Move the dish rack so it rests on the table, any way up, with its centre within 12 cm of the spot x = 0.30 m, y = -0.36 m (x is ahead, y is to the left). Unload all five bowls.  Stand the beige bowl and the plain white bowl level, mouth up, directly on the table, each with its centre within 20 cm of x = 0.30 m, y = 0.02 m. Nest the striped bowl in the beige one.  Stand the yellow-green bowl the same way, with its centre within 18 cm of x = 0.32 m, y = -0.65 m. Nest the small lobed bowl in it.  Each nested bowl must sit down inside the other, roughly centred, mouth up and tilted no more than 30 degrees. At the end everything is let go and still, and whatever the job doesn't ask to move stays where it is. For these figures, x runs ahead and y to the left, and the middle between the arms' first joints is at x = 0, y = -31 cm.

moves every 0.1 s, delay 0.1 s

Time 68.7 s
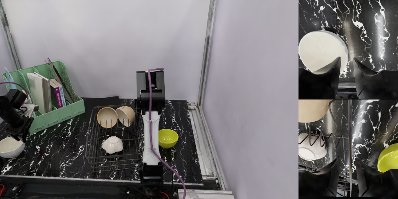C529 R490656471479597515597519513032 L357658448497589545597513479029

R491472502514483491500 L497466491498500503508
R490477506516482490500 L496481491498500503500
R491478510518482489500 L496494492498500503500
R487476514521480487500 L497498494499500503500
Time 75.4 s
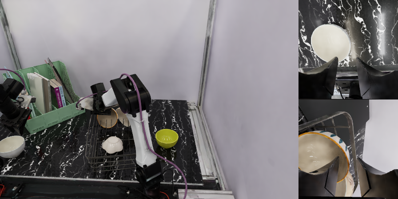C529 R445651505473555579505419559037 L357648446495590543596515478039

R500502499
R500502499
hold
hold
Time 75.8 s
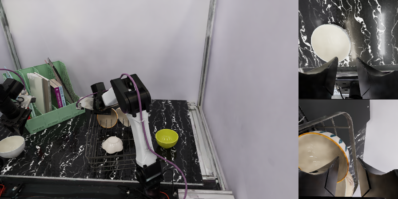C529 R445651505472556578505420560037 L357648446495590543596515478039

hold
R500500500500501500463
R500500500500500500463
R500500500500500500476
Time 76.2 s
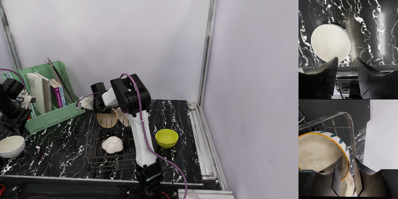C529 R445651506472556578506420559005 L357648446495590543596515478039

R500501499499500499495
R501501499500500499495
R501501499499500499495
hold
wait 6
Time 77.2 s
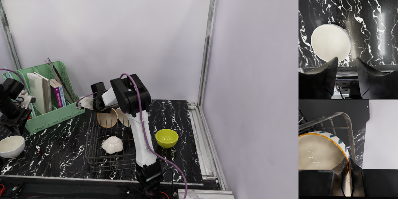C529 R444651506472556578506420559005 L357648446495590543596515478039

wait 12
R500497499502500500495
R500494499503500500495
R500487499505500499495
R500481499506500499495
R501473499506500499495
R503465500506501500495
R502454500506501500495
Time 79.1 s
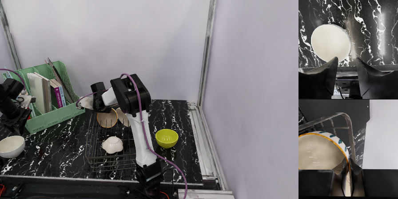C529 R445651505472557578505420560005 L357648446495590543596515478039

R502443502506501500495
R500429504508501502495
R499418504509501503495
R499429505511501504496
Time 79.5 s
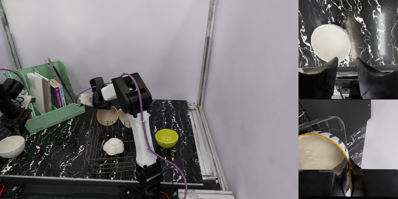C529 R445643504474561575502423564005 L357648446495590543596515478039

R499426505511501504496
R499424505511501504496
R498433506511501504496
R497441508513501506496
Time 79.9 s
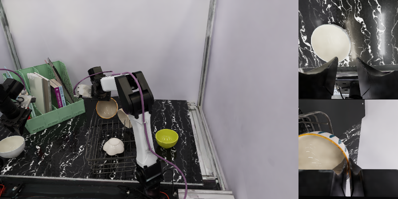C529 R445633504475562574501424565005 L357648446495590543596515478039

R498456506512501505496
R499465506511501505496
R497463508513501506496
R496460510514501507496
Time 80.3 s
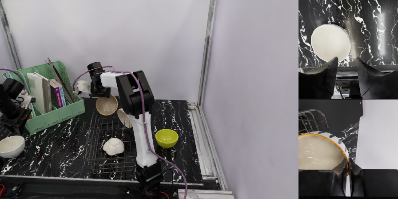C529 R446630503475563573501425566005 L357648446495590543596515478039

R495460510514501507496
R495464510513501507496
R494472510511500506496
R493482509508500505496
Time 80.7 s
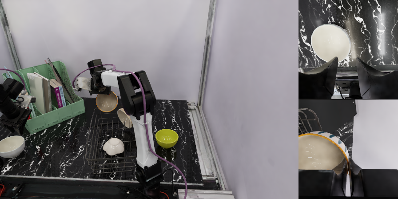C529 R447623504475557578504420559005 L357648446495590543596515478039

R493490507505499503496
R494495505503500502496
R496498503
R497500502
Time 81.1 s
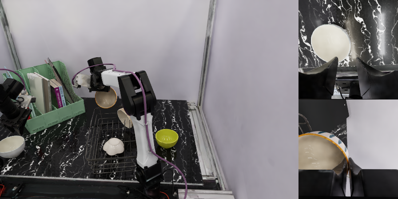C529 R445620506473552581506417555005 L357648446495590543596515478039

R498503501
R499505501
R500506500
R500506500
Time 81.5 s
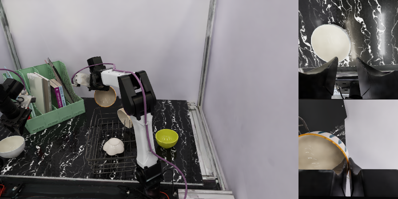C529 R445619506473551582506416554005 L357648446495590543596515478039

R500507500
R499506500
R500506500
R500506500
R500506500
R500505500
R500503500
R500502500
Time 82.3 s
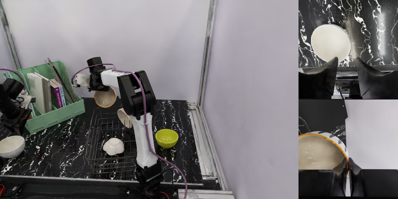C529 R445620506473552581506417555005 L357648446495590543596515478039

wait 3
R513495500 L508499506502498497500
R526490502498500499496 L516498512504495493500
R539484501 L525497519506493489500
R548478499 L530494524508491486500
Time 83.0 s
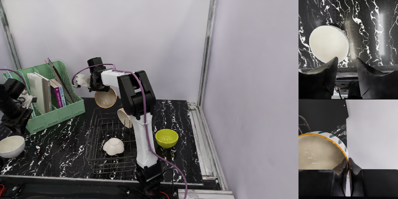C529 R447621506474554580505418557005 L359648447497590544597514479039

R551469495500498500496 L533492526509489485500
R534469491501496501496 L526492521508491488500
R531472487500495501496 L527492521507490487500
R531478486499495500496 L528491521507490486500
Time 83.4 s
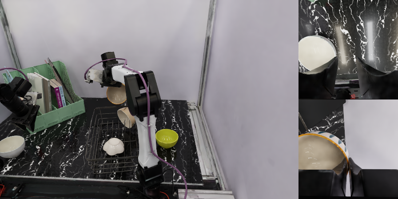C529 R463614507478554581507418557005 L368647452505587548599503486039

R538479485498495500496 L533490524508489484500
R532480486499496500496 L526491520507491487500
R533477483500496501496 L527491521507490486500
R531477480500495501496 L529490522507490486500
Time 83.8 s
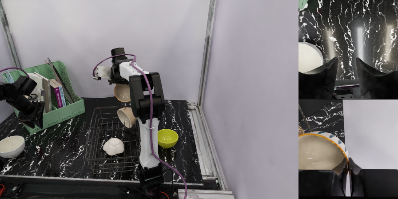C529 R474610505479556580506419558005 L376646457511585552599492492039

R535477477499494501496 L536489525507489484500
R528481480500495501496 L528490520506491487500
R528481477500495501496 L528489521507490486500
R526482475500494501496 L529488522507490485500
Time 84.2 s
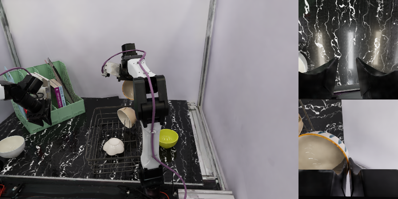C529 R483606502478556580506419558005 L384645461516582555598483498039

R530483471499494502496 L536488524508489484500
R525486475499495502496 L528489521506491487500
R523486472500495501496 L528488522507490487500
R520487469499494501496 L529486524508489486500
